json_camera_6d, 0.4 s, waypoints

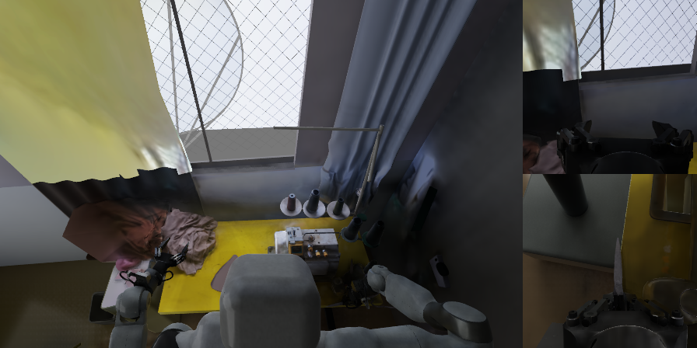R 399 626 1221, -25 68 68, -19 -73 66, 17. L -352 286 1071, 24 -52 82, 97 16 -18, 89. Camera 1349, -2 -67 -74
{"right": {"position": [0.399, 0.626, 1.221], "rotation": [-0.948, -0.036, -0.317, -0.192, -0.728, 0.658], "gripper": 0.017}, "left": {"position": [-0.352, 0.286, 1.071], "rotation": [0.041, -0.836, -0.547, 0.970, 0.164, -0.178], "gripper": 0.089}}

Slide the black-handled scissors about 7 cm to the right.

{"right": {"position": [0.399, 0.626, 1.221], "rotation": [-0.947, -0.034, -0.318, -0.195, -0.728, 0.657], "gripper": 0.032}, "left": {"position": [-0.352, 0.286, 1.071], "rotation": [0.041, -0.836, -0.547, 0.970, 0.164, -0.178], "gripper": 0.089}}
